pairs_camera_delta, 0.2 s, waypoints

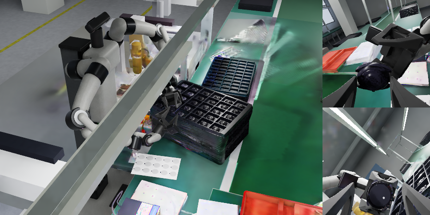R 52 26 1787, 55 -76 34, 62 65 44, 59. L 53 0 1834, 0 58 -82, -94 27 19, 40. Camera 1327, 0 -83 -56

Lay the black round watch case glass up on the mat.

R: position x=-1 y=+2 z=+1 rotation rx=-0.3 ry=-0.4 rz=+0.4 grip=+1 | L: position x=+2 y=-3 z=-3 rotation rx=-0.5 ry=+0.7 rz=-0.4 grip=-5
